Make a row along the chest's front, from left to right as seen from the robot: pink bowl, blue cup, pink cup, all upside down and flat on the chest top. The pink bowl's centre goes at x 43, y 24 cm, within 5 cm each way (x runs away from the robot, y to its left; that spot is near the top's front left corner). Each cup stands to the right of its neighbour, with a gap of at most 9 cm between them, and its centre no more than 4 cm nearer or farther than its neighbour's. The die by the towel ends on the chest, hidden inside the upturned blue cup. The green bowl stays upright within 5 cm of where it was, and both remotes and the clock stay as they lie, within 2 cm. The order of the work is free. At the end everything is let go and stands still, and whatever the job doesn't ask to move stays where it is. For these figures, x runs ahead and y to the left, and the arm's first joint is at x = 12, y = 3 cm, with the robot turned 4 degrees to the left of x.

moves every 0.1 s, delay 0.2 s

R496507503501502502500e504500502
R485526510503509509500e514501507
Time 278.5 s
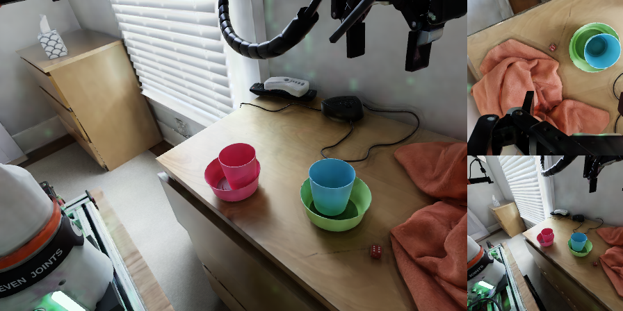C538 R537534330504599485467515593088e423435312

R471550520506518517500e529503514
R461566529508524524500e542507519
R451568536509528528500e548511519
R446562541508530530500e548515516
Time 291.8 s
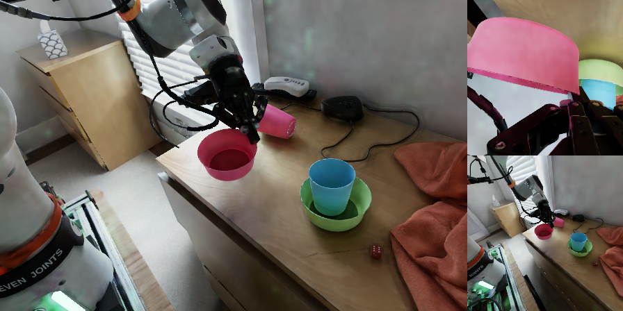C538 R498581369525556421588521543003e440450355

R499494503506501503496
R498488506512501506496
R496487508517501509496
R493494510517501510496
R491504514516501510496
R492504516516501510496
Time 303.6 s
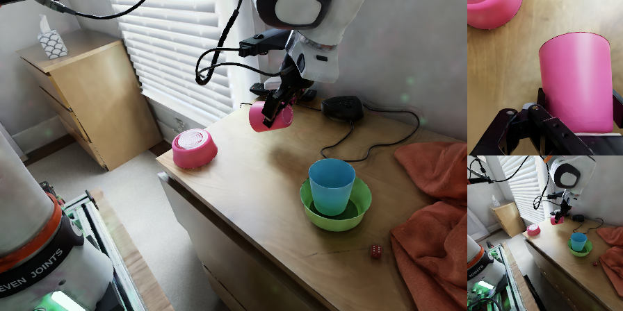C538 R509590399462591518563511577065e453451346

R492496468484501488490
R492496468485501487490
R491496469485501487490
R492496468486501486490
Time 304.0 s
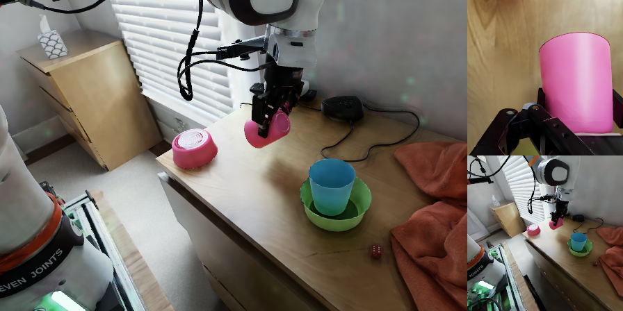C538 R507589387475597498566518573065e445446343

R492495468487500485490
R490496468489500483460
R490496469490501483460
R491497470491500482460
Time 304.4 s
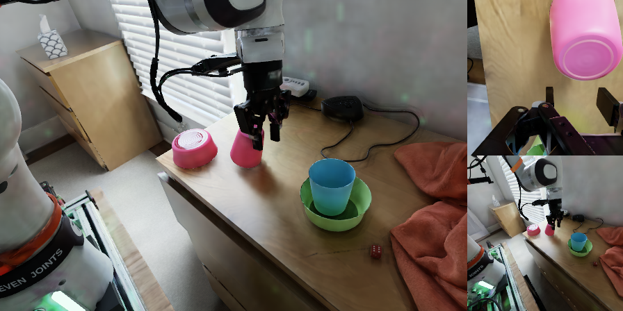C538 R503588374494597478571519568051e438441337

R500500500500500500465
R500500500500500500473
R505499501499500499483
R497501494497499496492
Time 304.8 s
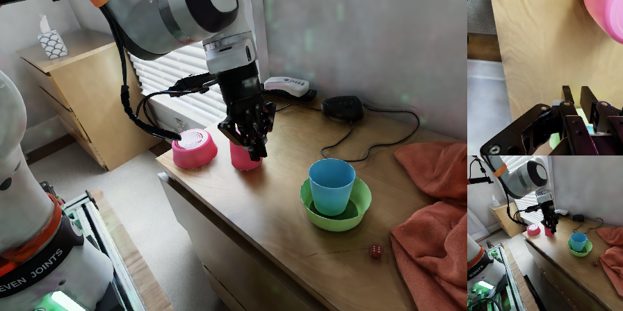C538 R500587365510594469574514566012e434438329

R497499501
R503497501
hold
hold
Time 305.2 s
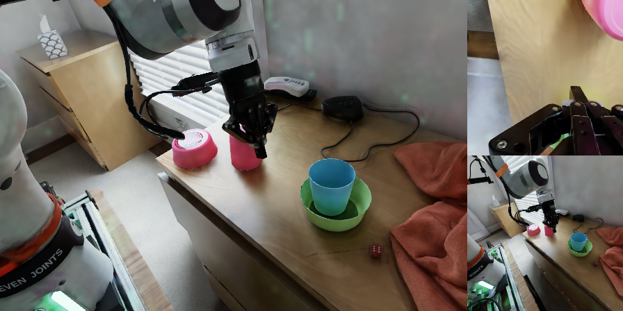C538 R500587364512594467574514565000e435438330

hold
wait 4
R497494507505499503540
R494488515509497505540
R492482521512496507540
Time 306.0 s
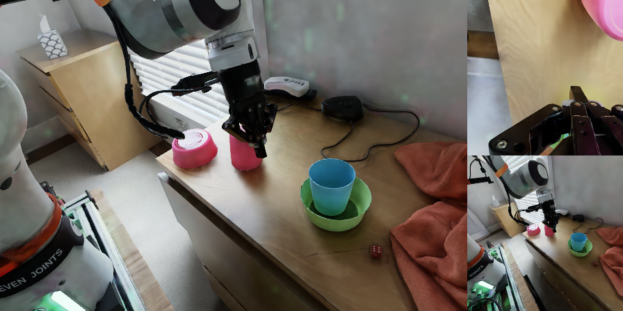C538 R500587365511594468574514566001e434438329

R492482521512496508540
R491483524513496509540
R492483524513495509540
R493487520511496507540
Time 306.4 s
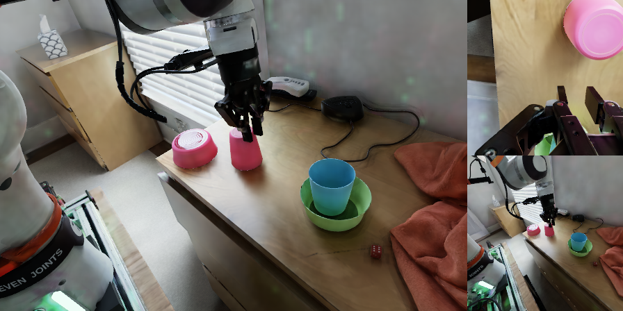C538 R497580372504598482570510571027e432436321

R495492514508497506540
R496496510506497504535
R497496508505498503526
R498496506504499503517
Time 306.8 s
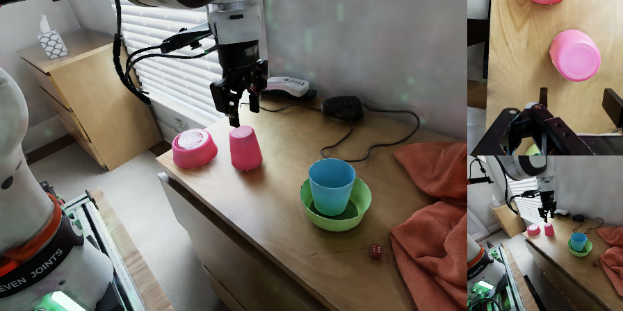C538 R493575381494600499564504576066e431436316

R498501505505499503509
R499504505505498503500
R499506505505498503500
R499506505505498503500
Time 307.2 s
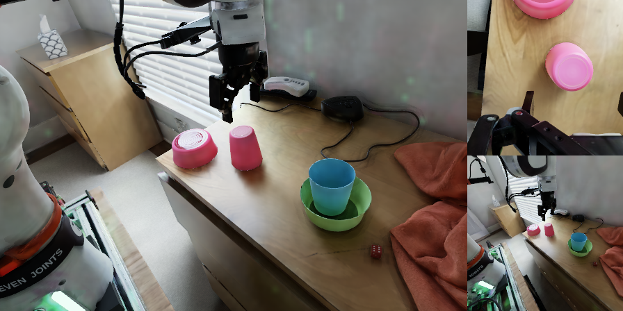C538 R492573384490599505563502578088e431436315

R501504504503499501500
R502502501
hold
hold
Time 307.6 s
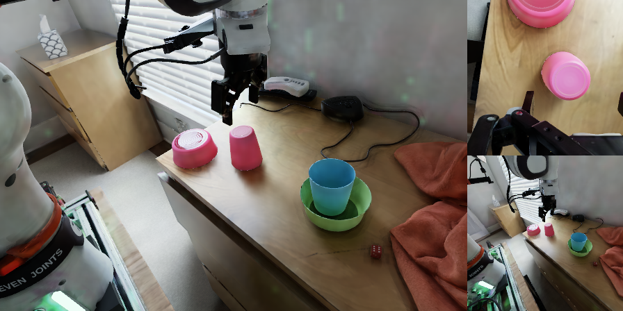C538 R491575386486598512561499579088e432436317

hold
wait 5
R500512501
R500525501499500500500
R499535503
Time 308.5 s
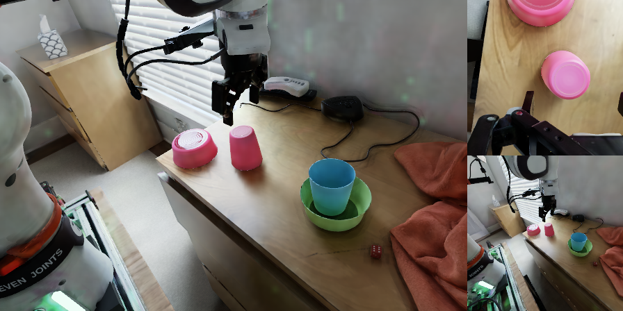C538 R492576385486598511561499579088e432436319

R498535505499499500500
R497529506
R498527504
R499514503501500500460
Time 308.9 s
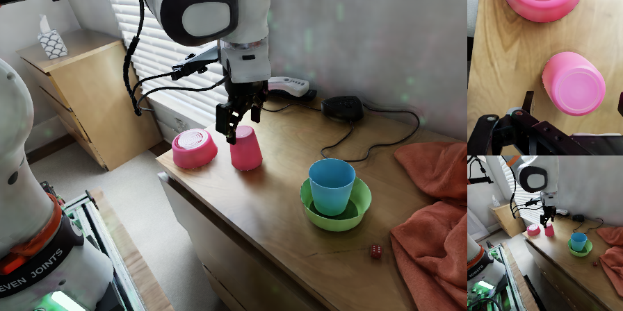C538 R491589386486599509560501580088e434439333

R500504502501500500460
R499497502501500501460
R498498500501500501460
R499488500500500500460
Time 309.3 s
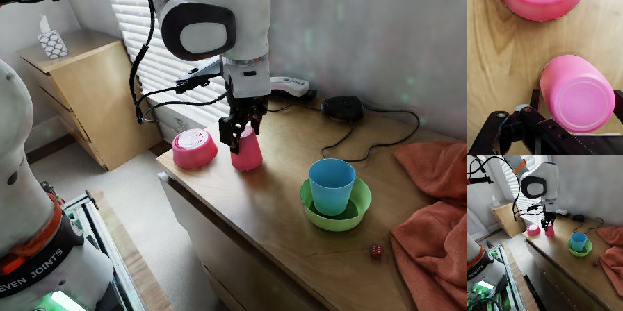C538 R491595387487599509560501580077e435442341

R499478501500500500460
R498470500500500501460
R498471498500500501460
R499484498
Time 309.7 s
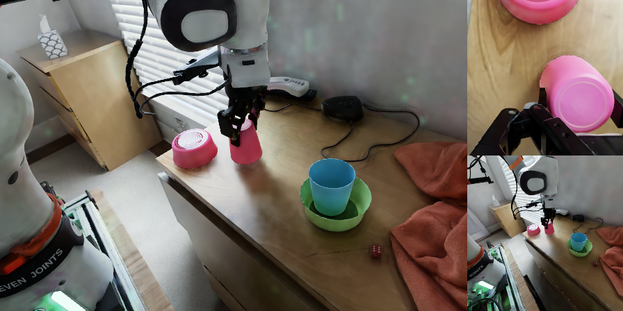C538 R491589387487599509560501580063e434439335

R498495499
R499503499
hold
hold
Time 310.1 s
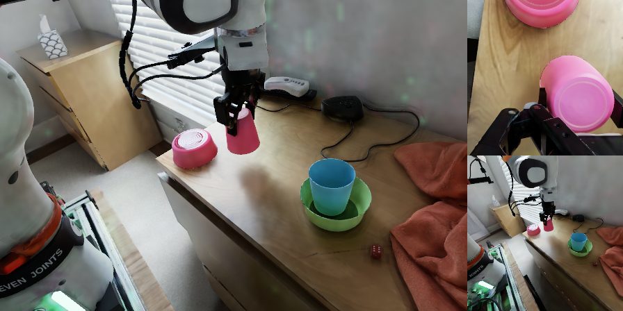C538 R490583387486599509560501580063e433437326

hold
hold
hold
R501500489
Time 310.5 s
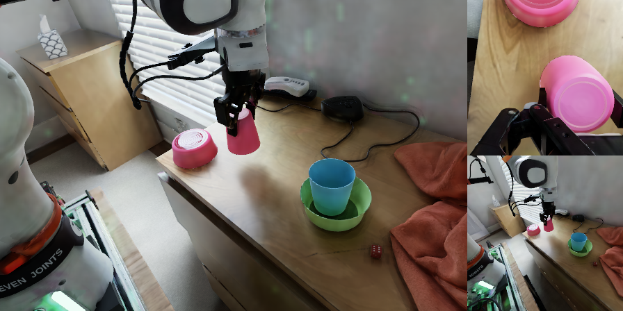C538 R491583387486599509560501580063e433437327

R502500478
R503498467
R503497466
R502499466501499500490
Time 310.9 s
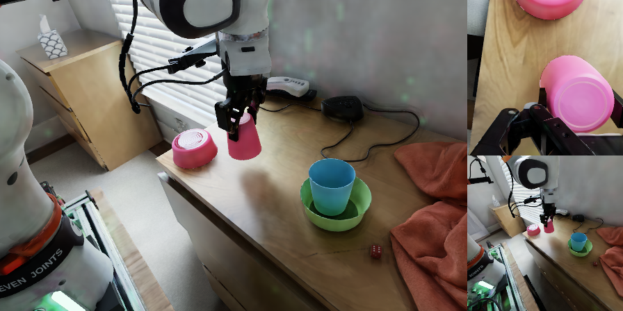C538 R491584381486599509560502580063e433437324

R503500466
R503502467
R503504469
R501504481
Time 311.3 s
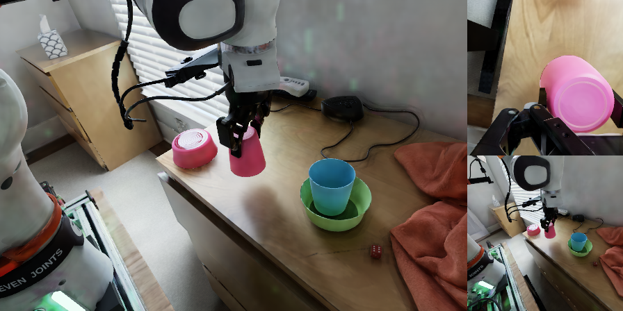C538 R493583367485598510560501580063e433436314

R501507487501499500490
R500510488
R501513485
R501509490500499499490
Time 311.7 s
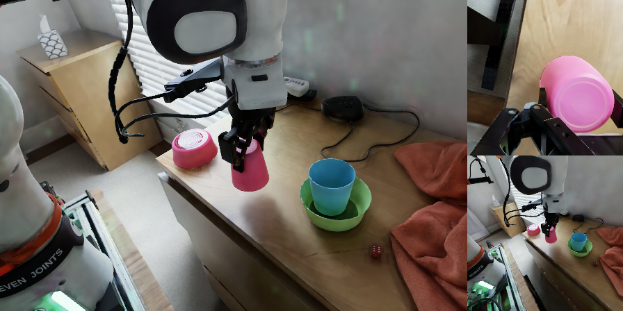C538 R493586359485598510559501581063e433436311

R500508497
R500509498
R500510499
R501508500
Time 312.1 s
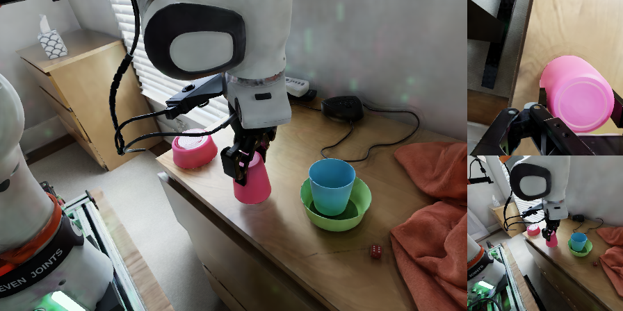C538 R493589355485598510559500581063e434436314

R501506500
R501507499
R500506499
R500503500500500500525
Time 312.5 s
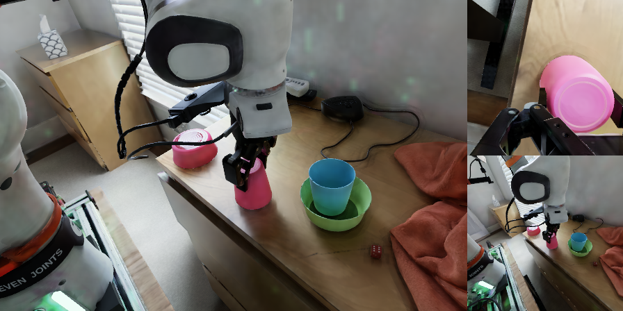C538 R493592355485598510559500581063e436437320

R500499500500500500525
R500499500500500500525
R500499500500500500519
R499499500500500500511
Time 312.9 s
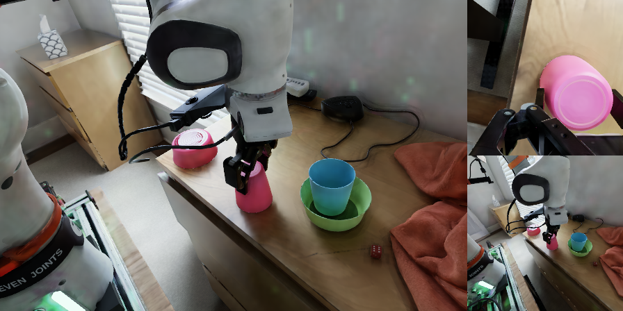C538 R494594355486598510559500581068e437437323

R500499500
R499500499
hold
hold
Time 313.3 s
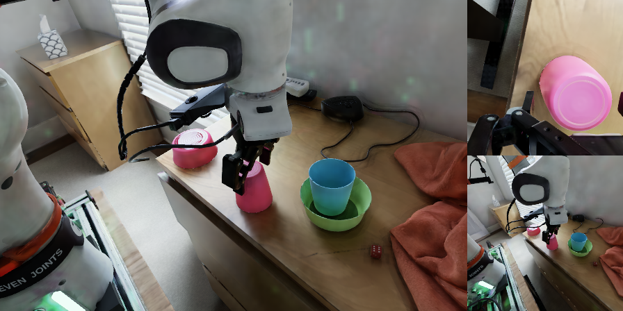C538 R494594355486598510559500581088e436437322

hold
hold
R503483500502498503500
R505466499504497507500
R515460494506498509500
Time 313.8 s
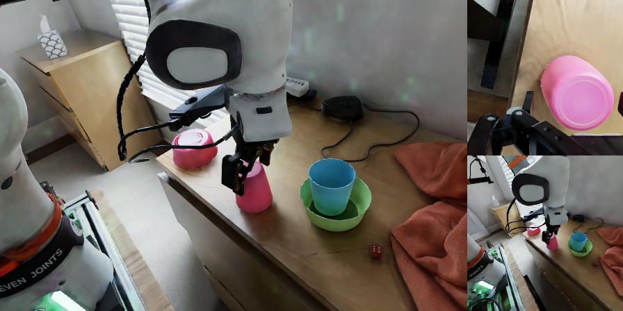C538 R493593355485598510558500582088e436437321

R521470490505498508500
R517488494501498506500
R511495500500499504500
R507498499
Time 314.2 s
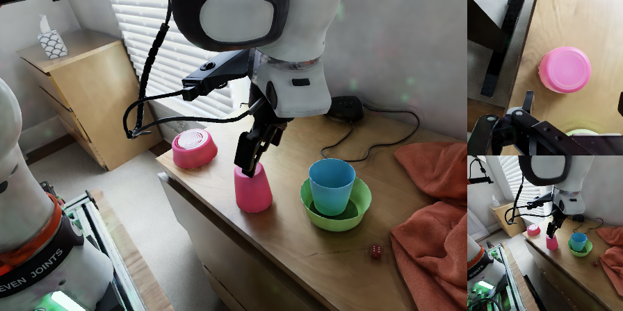C538 R500580352475595517555500583088e434436309

R506497498501499501500
R506497498501499502500
R506498498
R507498498501500502500
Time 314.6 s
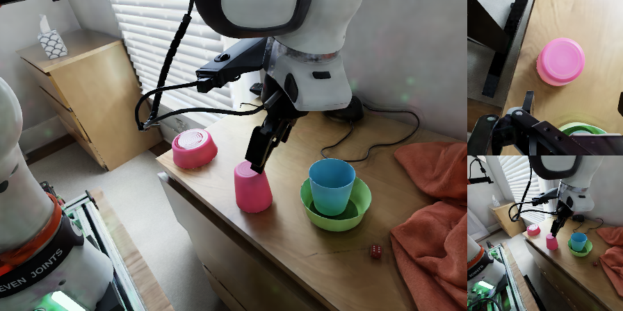C538 R503578352472594517554501584088e436436313

R504498500
R503499500
hold
hold
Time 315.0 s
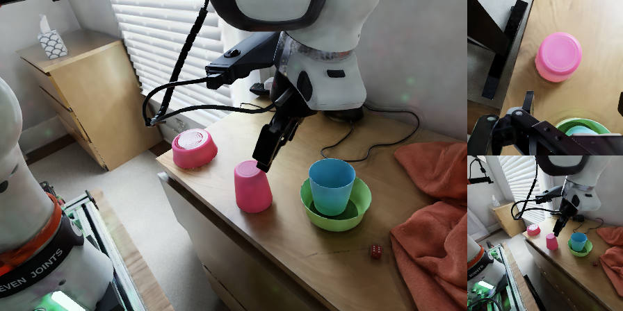C538 R505577351470594518554501584088e437437315

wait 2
R502500500e501501504
R509497497499499500500e503501508
R518494492497499500500e506503513
R525492489496498501500e511505519
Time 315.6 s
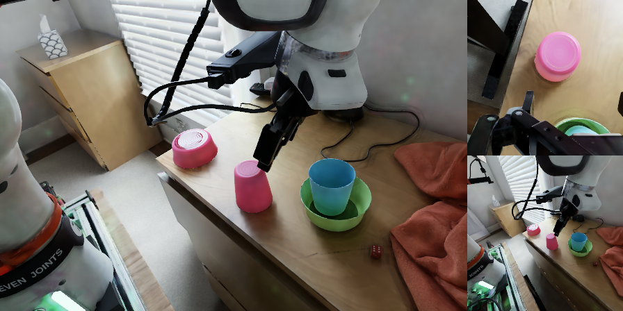C538 R506577351470594518554501584088e437437317

R528492488496497503500e516507522
R530494488496498505500e523511523
R530497488497498506500e530514520
R528501491499497508500e534517515
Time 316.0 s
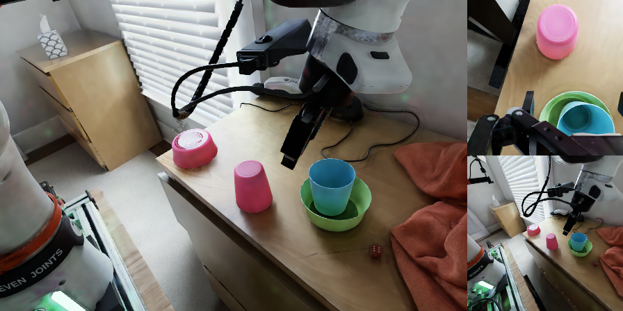C538 R516574346467594512551507586088e443439324

R525504493501497510500e539521509
R524508493504497511500e543525502
R521509495506498511500e543526494
R518509498508499511500e541527487
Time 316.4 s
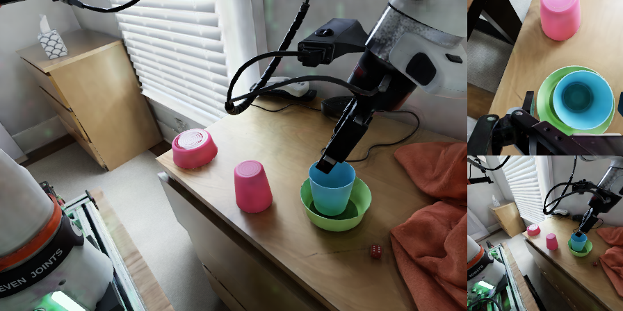C538 R527575342456589510546513588088e457447329

R517507498510499511500e538527481
R516505497511499510500e534526477
R514502497511500508500e527523476
R511499498509501505500e519518478
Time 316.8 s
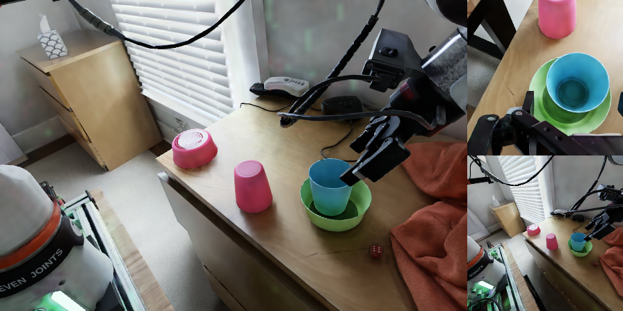C538 R533579341442579520542509590088e473458324

R508498499507501504500e512513483
R505498499504500502500e507508490
R503499499e504504496
hold
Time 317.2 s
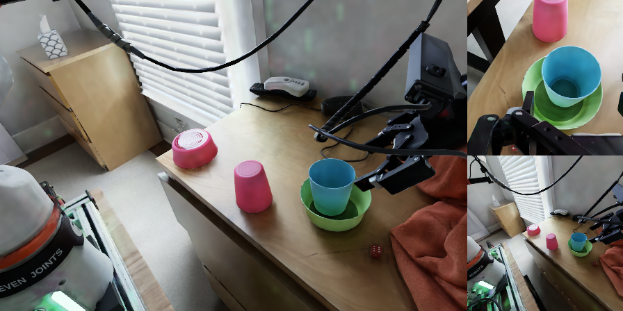C538 R537580340436571530543500590088e481465316

R500498499
R500499498
R500499498
hold
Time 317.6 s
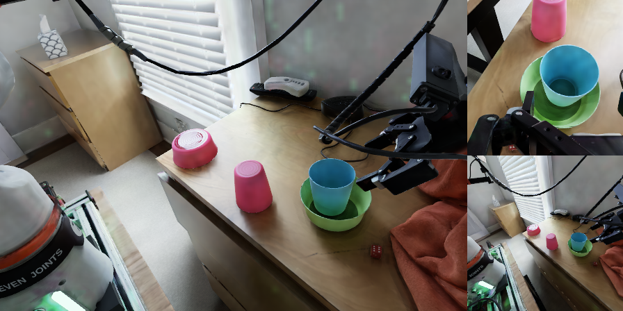C538 R538580340436571530543500590088e481466315

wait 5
R492509503
R485517507
R479525510
R479524511
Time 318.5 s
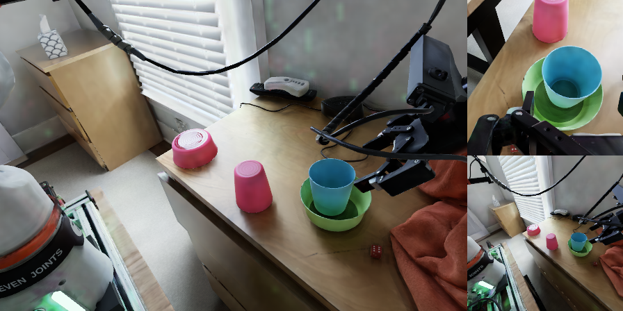C538 R537580340436571530543500590088e481465315

R481520510
R484518509
R492510505500500500460
R498504502500500500460
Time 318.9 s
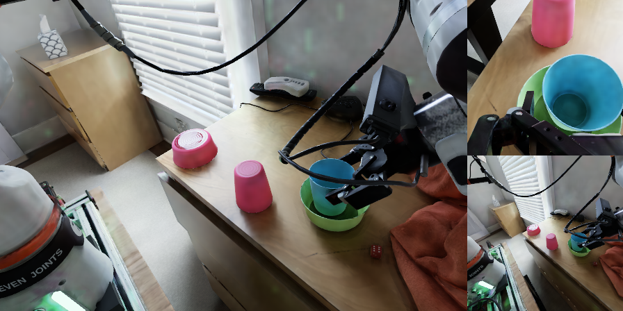C538 R528590344436571529542501591088e480464317

R503499500500501500460
R502499500500501500460
R501485500500500498460
R501471500499500496460
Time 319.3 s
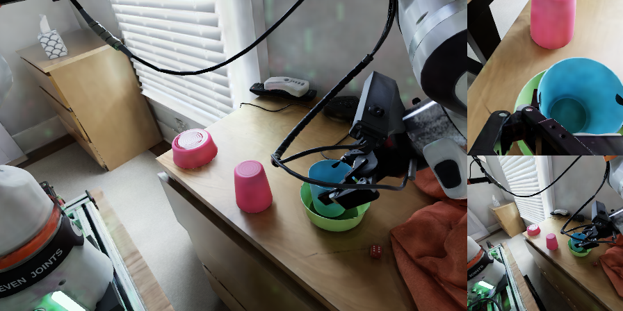C538 R526593345436571529543501590075e480464318

R500459500497500494460
R498461499495500492490
R498481500497500495490
R498497500
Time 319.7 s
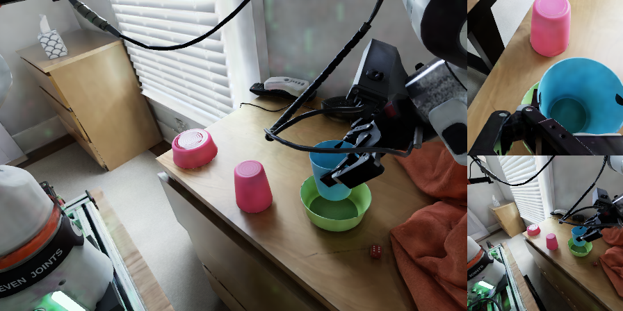C538 R527580345441576528543500590075e473456318

R501507498
R503504499
R502498501
hold
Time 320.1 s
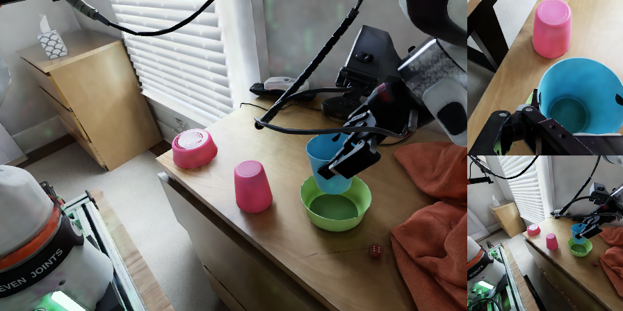C538 R526578345443578526543501590075e468453318

hold
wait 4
R497502510496500497490
R493503521491500493490
R488502530488500490490
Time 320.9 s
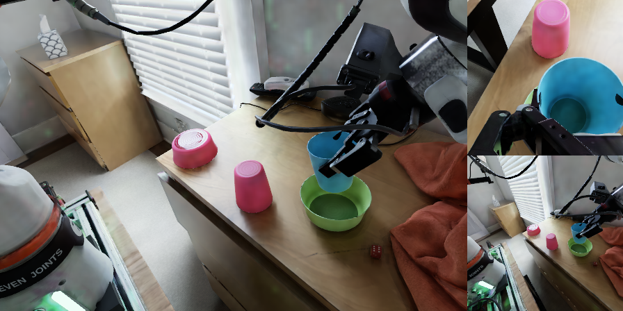C538 R526577346444578526543501590075e467452319

R487501531487500489490
R489503526488501489490
R489505527488501489490
R488505528488501487490
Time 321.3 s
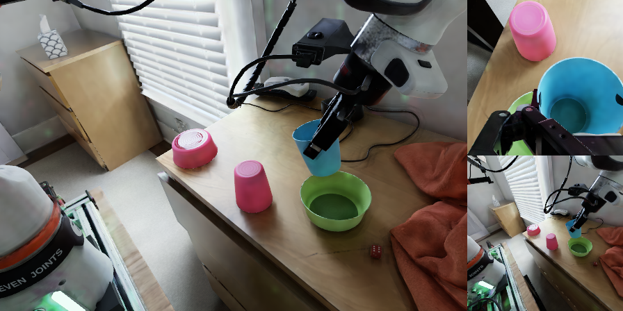C538 R522578358455589512544510589075e459447324

R488505528488501487490
R487506528489501486490
R488506526490501485490
R488507525491501484490
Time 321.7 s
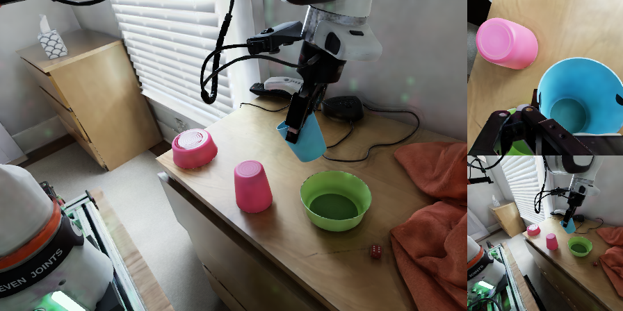C538 R517581371472596497548516586075e451444329

R487508525491501484490
R489509525492501483490
R489510524493501482490
R489512522494500481490
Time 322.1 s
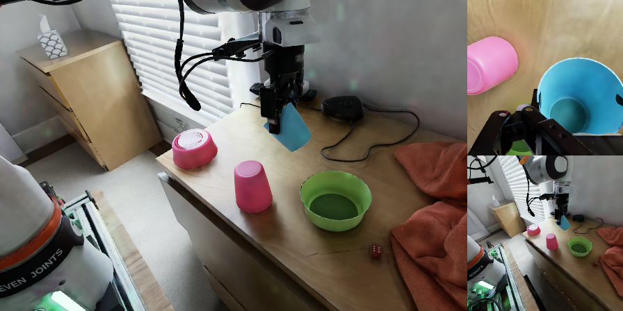C538 R512584382495599485553516583075e446442333

R491513521494500481490
R492515520494501481490
R494515518493501482490
R498509510495500489490
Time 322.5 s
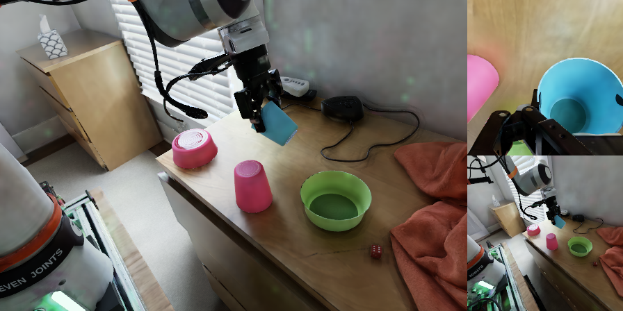C538 R507588391517596477557510582075e443443339

R500508508496500490490
R502508506496501490490
R497514509496501489490
R498509508497500493490
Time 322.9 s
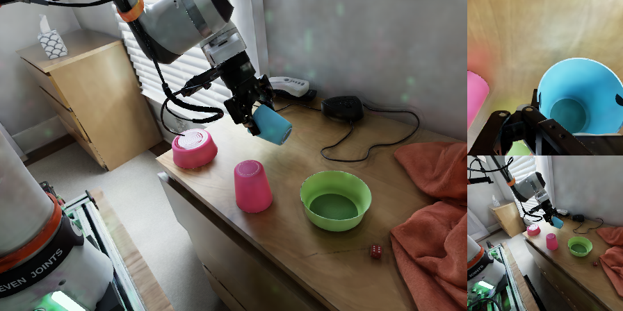C538 R505593396536588469559504580075e444447347

R504505502498500495490
R504505499498501495490
R501508501498500495490
R500507503498500496490
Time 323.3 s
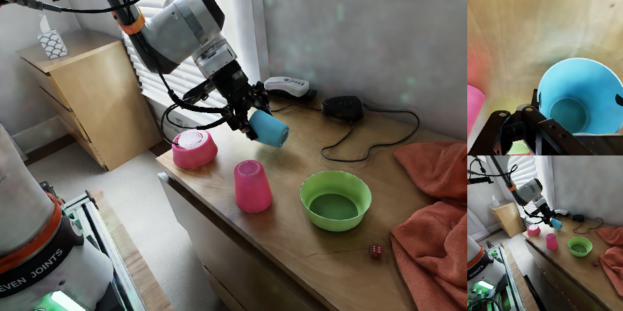C538 R504597398544583465560502580075e444451353

R502505502498500496490
R503506501498500496490
R501506502498500497490
R502501501499500498514
